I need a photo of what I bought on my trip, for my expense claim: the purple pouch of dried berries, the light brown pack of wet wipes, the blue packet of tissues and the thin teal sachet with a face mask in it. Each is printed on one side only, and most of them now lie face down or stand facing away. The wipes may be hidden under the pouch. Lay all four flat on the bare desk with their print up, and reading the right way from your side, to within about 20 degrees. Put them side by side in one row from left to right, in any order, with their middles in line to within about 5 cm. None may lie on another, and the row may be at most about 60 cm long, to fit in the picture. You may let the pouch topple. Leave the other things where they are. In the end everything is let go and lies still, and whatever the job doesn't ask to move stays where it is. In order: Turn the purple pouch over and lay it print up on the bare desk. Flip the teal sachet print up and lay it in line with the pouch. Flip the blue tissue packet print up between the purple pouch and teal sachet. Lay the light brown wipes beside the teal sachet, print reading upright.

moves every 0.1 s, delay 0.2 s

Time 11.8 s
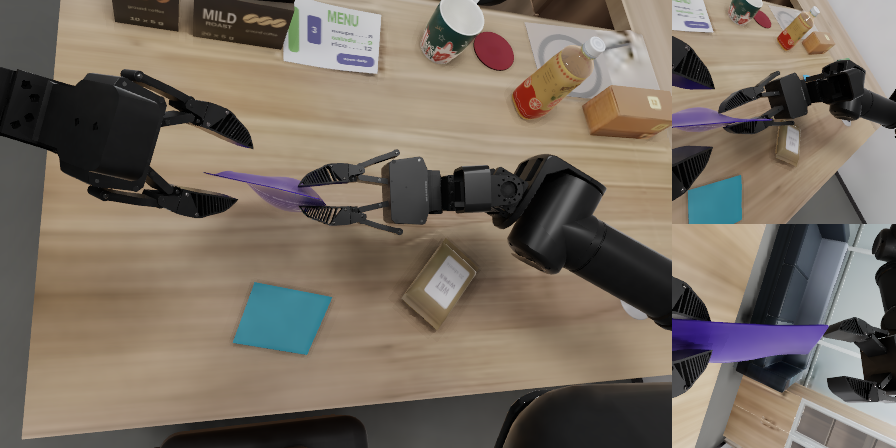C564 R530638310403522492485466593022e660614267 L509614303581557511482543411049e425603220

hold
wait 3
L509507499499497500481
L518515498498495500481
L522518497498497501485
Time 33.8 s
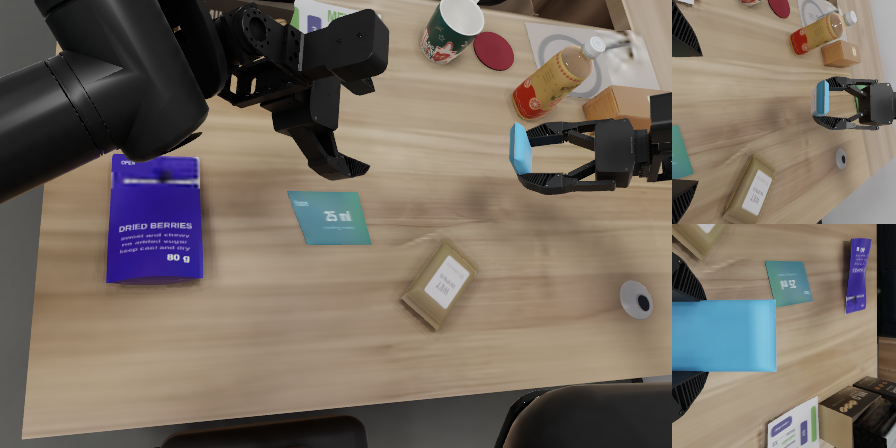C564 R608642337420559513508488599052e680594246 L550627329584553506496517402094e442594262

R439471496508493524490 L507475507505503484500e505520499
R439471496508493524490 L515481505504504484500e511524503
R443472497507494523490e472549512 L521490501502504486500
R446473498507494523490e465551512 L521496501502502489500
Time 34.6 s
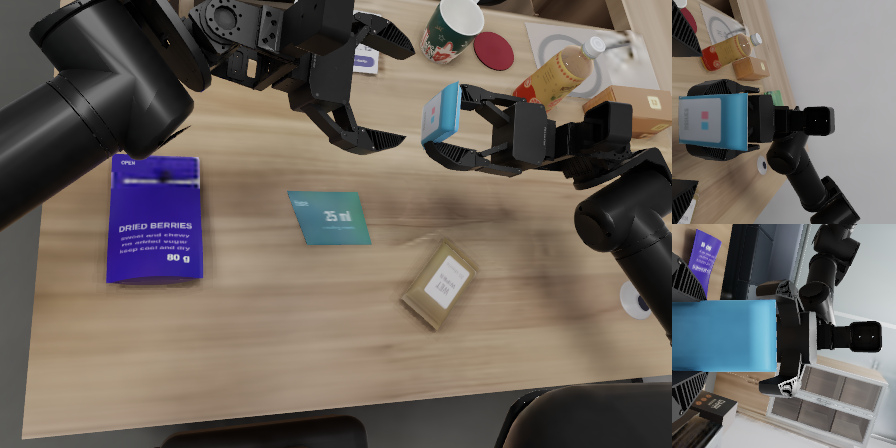C564 R566623333400503504503473596052e665620254 L560614332598522502496528404094e447605262

R501498502
R501497502
R501498502
R501498501
R501498501
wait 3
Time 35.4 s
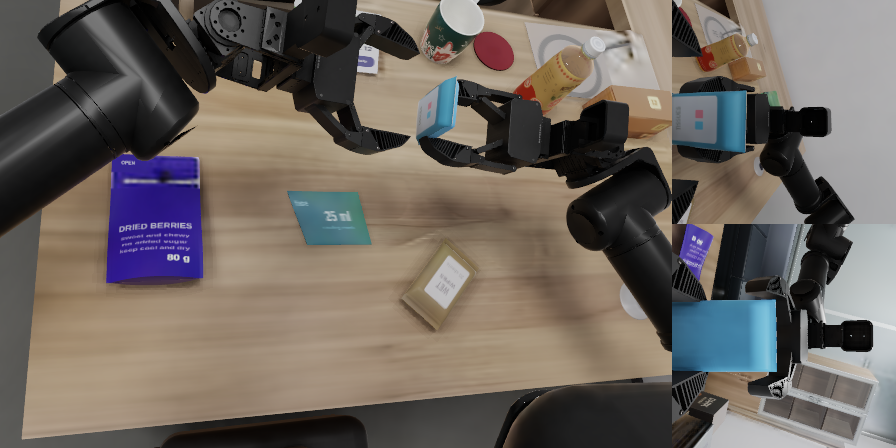C564 R564622334400501504504472596052e663622255 L560614332598521502496528404094e448605263

hold
L508501498500500499483
L517502497499501499483
L521501496499501499486
L520501498499500500493
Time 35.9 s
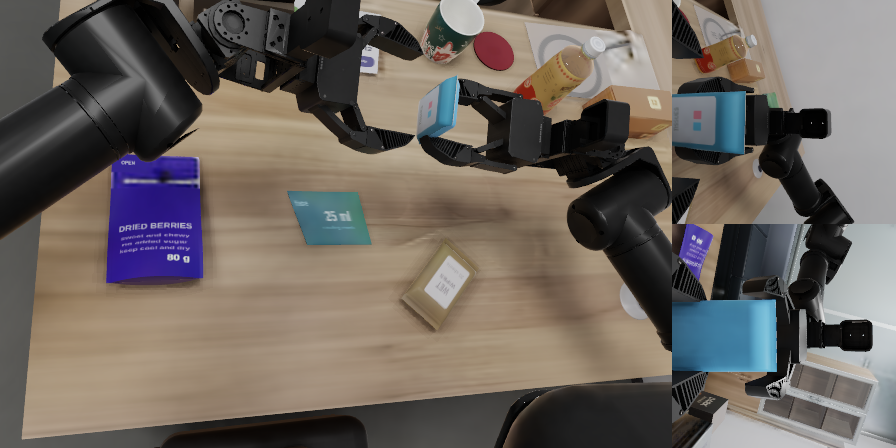C564 R564622334400501504504472596052e663622255 L563614332598520502496528404088e448606263

L511501498500500501460
L504500498500501501461
L500500500500500500468
L500501500500500500485
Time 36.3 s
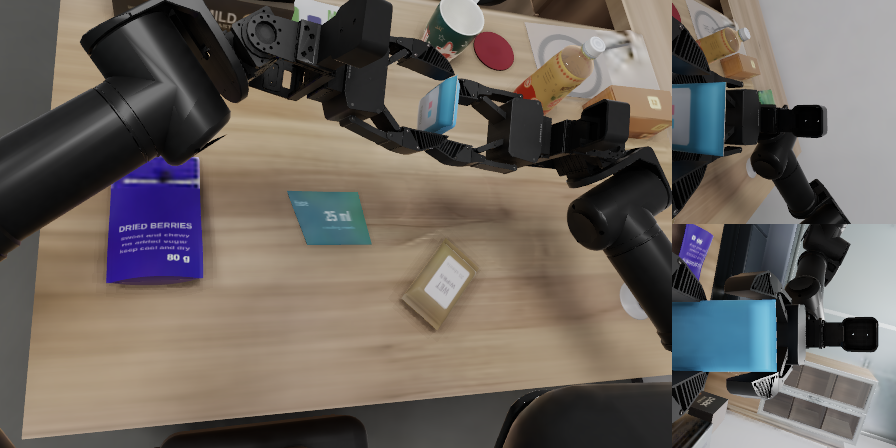C564 R564621334400501504504472596052e663622255 L569614331598519501496527404062e451607266

L500501500500500500487
L500501500500500500487
L500501500500500500487
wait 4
R500500500500499500524
R500500500500499500524
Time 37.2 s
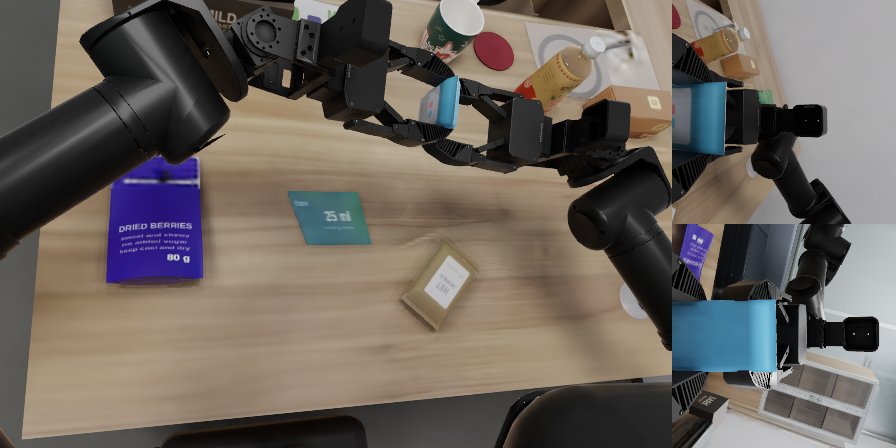C564 R564621334400501504504472596052e663622255 L569614331598519501496528404052e451607266

R500500500500500500520
R500502501500500500508
hold
hold
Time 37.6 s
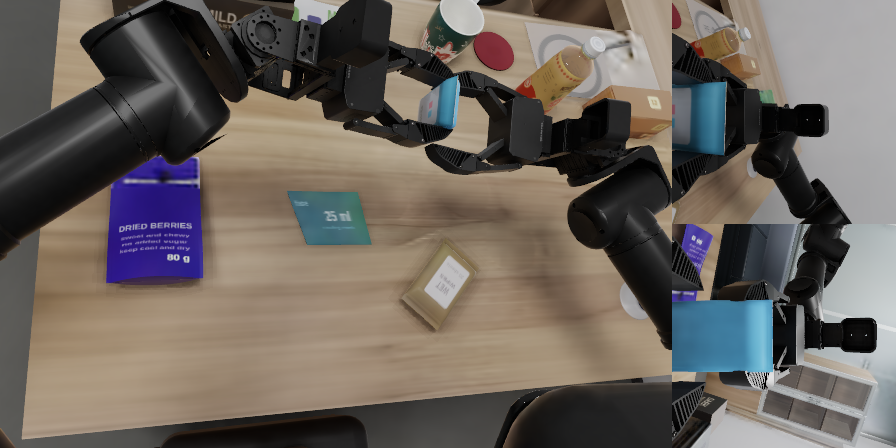C564 R564621334400500504503471596074e663622255 L569615331598519501496527404052e451607266

hold
hold
R508499500 L497500500
R515499499 L494500500
R528503496500499497520 L487503500502501502490
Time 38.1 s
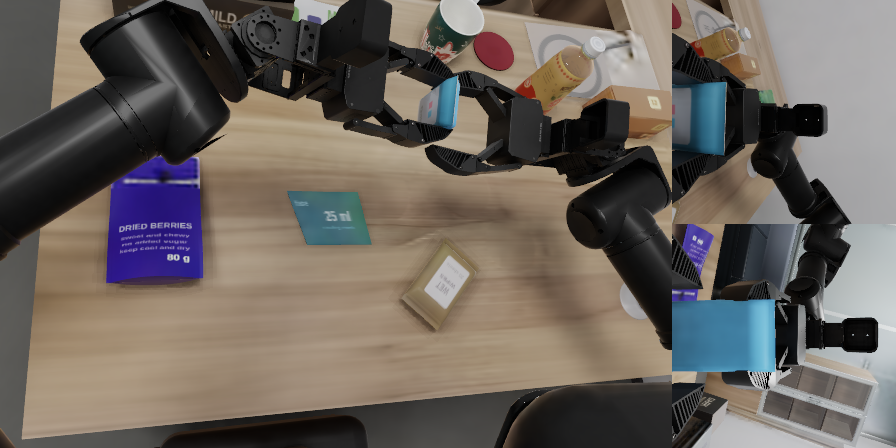C564 R565621334400500503503471596075e664621255 L569615331598519501496527404052e451606265

R536508492500497495520 L482505499503503505490
R532518485502493489516 L479512497507506510490
R524528478503489483507 L479517494512509515490
R518532474503487481500 L479521493513510518490
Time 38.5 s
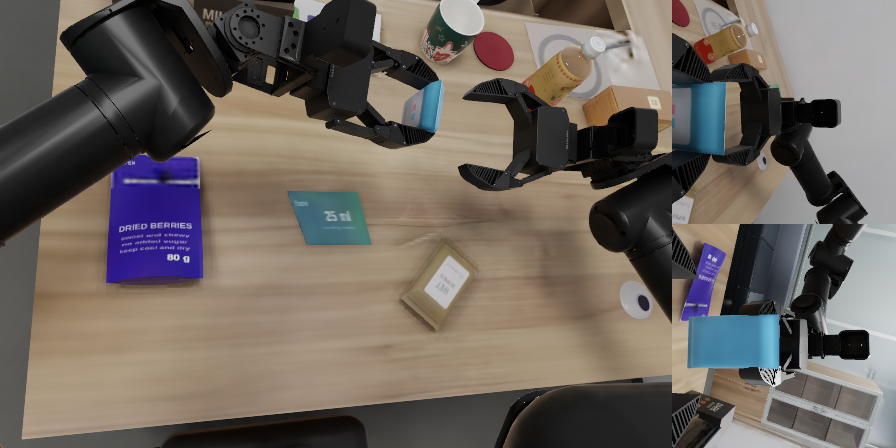C564 R575624330400507498496471596090e667618253 L563617330597525498490530405052e449605265

R515533473503486480500e503494501 L479521492514511518490
R514535472503485479500e501496502 L479522492514511518490
R513532473504485480500 L479524492514511519490
R513533471504485480500 L479523491514512519490
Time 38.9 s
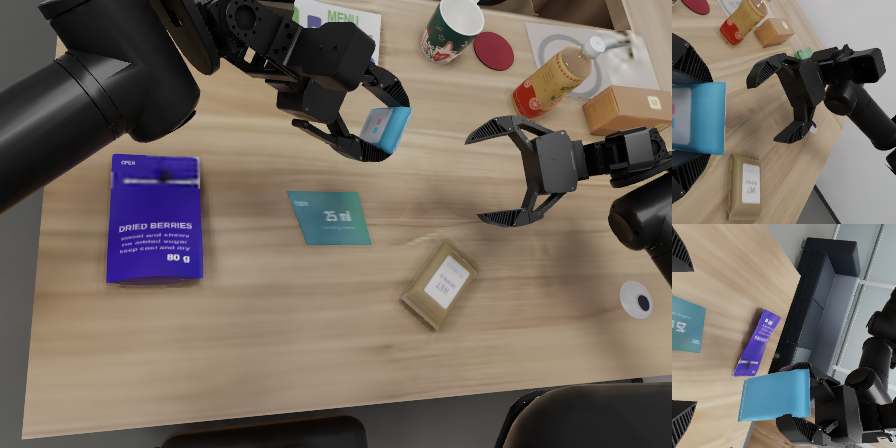C564 R583638319409535480469472591095e670613252 L554627327586550491467542416052e448600265

R513533471504485480500 L479523490513512519490e499495500
R514533471503485479500 L478524490513512519490e498497499
R514533471503485479500 L480522490513512518490
R513531472503485481500 L479523490513512518490
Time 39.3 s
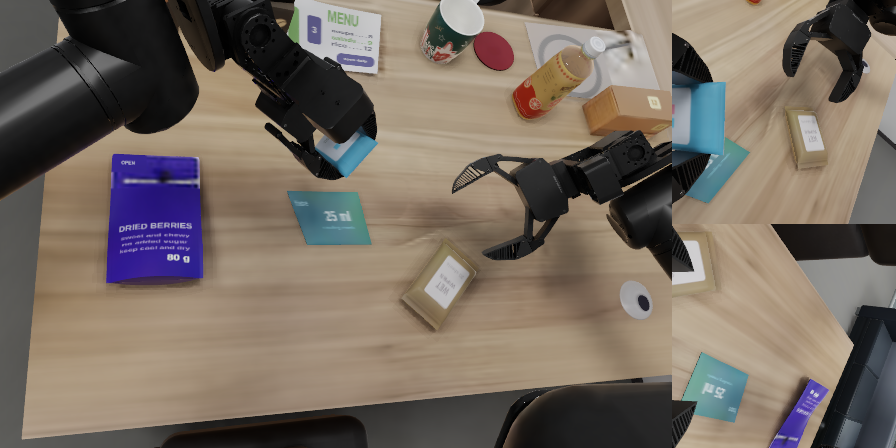C564 R589653307430562464442481579095e671611253 L545638324566574490440544433052e447596266

R511529472503486482500 L479523489514512518490
R507520480502490487500 L478524489514513519490
R504512487501493492500 L478523488513513519490
R502505495501497497500 L479524489513512519490
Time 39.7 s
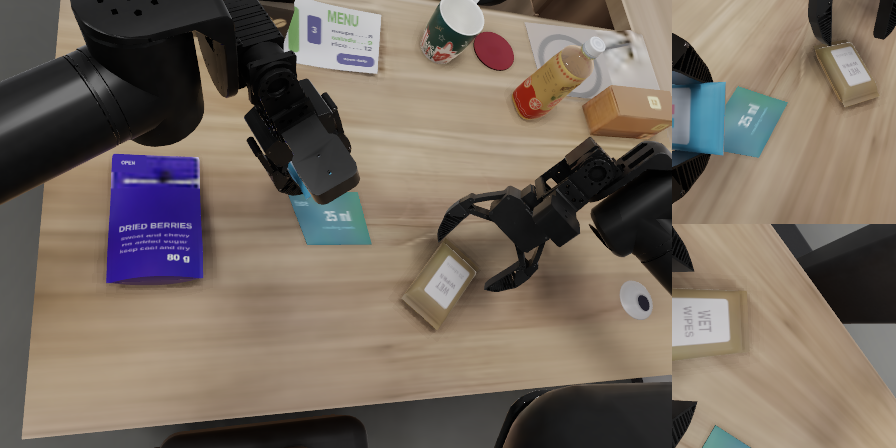C564 R594666296458580456424497565095e671611255 L536648320542591498419536453052e446594265

R499501498e503490504 L479524489513512519490
Re503489504 L479524488512513519490
L479524489512512519490e498507496
L483524490510510515490e499511496
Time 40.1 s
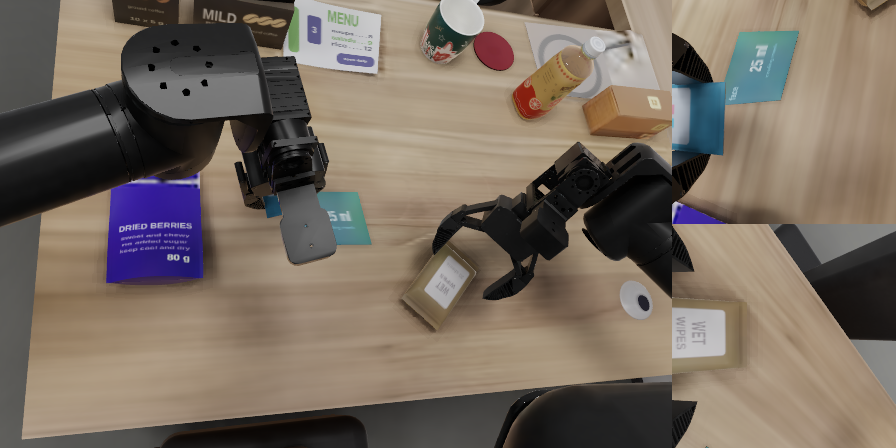C564 R595668294464582455421500562095e671609255 L525659316512598514404515477052e444594264

L488526489507508511490
L492527493504505507490
Re502492503 L497528495501502503490
Re502491504 L500526497
